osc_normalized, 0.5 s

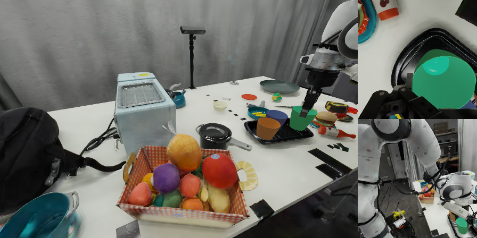R 479 -161 111, -1 0 -100, -11 99 0, 76. Camera 398 525 403, 67 -52 -53, -63 -78 -3

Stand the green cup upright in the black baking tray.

[-0.010, 0.003, -0.140, -0.001, 0.001, 0.004, 0.17]
